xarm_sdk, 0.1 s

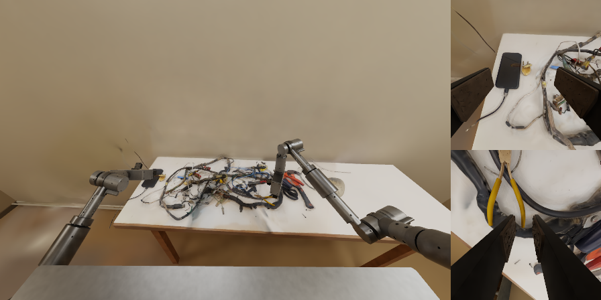R 569 -274 56, -6 -9 -99, 90 -44 -2, 21. L 626 425 157, 73 -2 -68, -1 -100 1, 78. Base. Camera 76 0 737, 79 0 -61, 0 -100 0
right.set_servo_cartesian([569.5, -274.3, 56.4, -179.0, 6.0, 64.1])
right.set_gripper_position(226)
left.set_servo_cartesian([626.2, 425.5, 157.3, 178.9, -47.0, 0.4])
left.set_gripper_position(849)
base.move(0.0, 0.0, 0.0)

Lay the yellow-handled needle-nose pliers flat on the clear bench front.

right.set_servo_cartesian([567.9, -275.9, 43.4, -179.0, 5.8, 64.1])
right.set_gripper_position(220)
left.set_servo_cartesian([626.1, 425.4, 157.2, 178.8, -47.0, 0.4])
base.move(-0.1, -0.1, 0.0)
